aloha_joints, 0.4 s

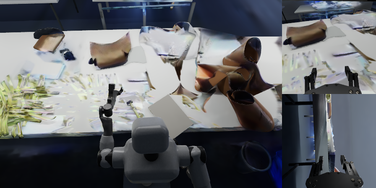R joints -54 13 7 -91 -95 -20 -57, 202 -219 10, 91 42 1, 0 -1 100, 45. L joints -11 12 -2 -115 -13 53 -6, 572 231 245, 95 -14 -29, -15 -99 0, 72. Camera -177 43 1282, 55 -1 -83, -2 -100 -1
[-0.199, 0.206, -0.032, -2.012, -0.218, 0.926, -0.101, 1.00, -0.936, 0.229, 0.116, -1.582, -1.656, -0.356, -0.990, 0.62]

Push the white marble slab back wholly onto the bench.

[-0.199, 0.206, -0.032, -2.012, -0.218, 0.926, -0.101, 1.00, -0.962, 0.195, 0.138, -1.570, -1.442, -0.519, -0.927, 0.63]
